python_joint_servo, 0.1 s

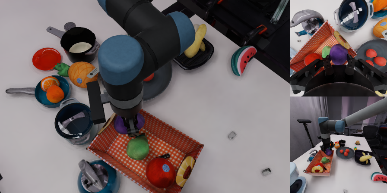R joints -182 -47 70 -113 -90 -334, 757 104 129, 0 0 -100, -47 -88 0, 54. Camera 884 314 753, -29 -34 -89, -75 66 0
arm.servo_j([-3.180, -0.814, 1.223, -1.980, -1.574, -5.835])
arm.gripper.move(0.054)

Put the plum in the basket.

arm.servo_j([-3.182, -0.796, 1.238, -2.011, -1.574, -5.837])
arm.gripper.move(0.014)
